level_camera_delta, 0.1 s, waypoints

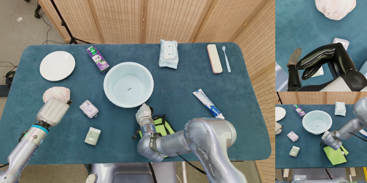R 77 785 150, 35 88 -33, -45 47 76, 8, tips -13 101 107, -32 113 137, -31 82 86, -44 81 73, -56 85 58. L -335 661 170, -4 99 10, 49 -7 87, 82, tips 26 70 135, 37 140 139, 39 76 92, 48 77 72, 67 76 67. Camera 797, 0 93 38, 100 0 0

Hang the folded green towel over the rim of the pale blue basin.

R502496498500500500492t500500500 L500500500500501501507t500500500i500500500
